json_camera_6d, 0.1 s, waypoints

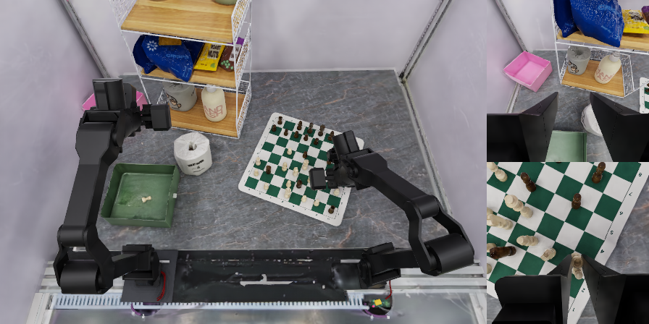R 283 56 990, 1 18 98, 100 -8 1, 10. L -268 -128 842, 1 -34 94, 100 -3 -2, 39. Camera 946, -3 -50 -87
{"right": {"position": [0.283, 0.056, 0.990], "rotation": [-0.075, -0.982, 0.176, 0.997, -0.075, 0.007], "gripper": 0.010}, "left": {"position": [-0.268, -0.128, 0.842], "rotation": [-0.031, -0.938, -0.344, 1.000, -0.027, -0.017], "gripper": 0.039}}

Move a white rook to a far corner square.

{"right": {"position": [0.282, 0.051, 0.984], "rotation": [-0.073, -0.983, 0.171, 0.997, -0.073, 0.007], "gripper": 0.005}, "left": {"position": [-0.268, -0.128, 0.842], "rotation": [-0.030, -0.939, -0.343, 1.000, -0.027, -0.015], "gripper": 0.040}}
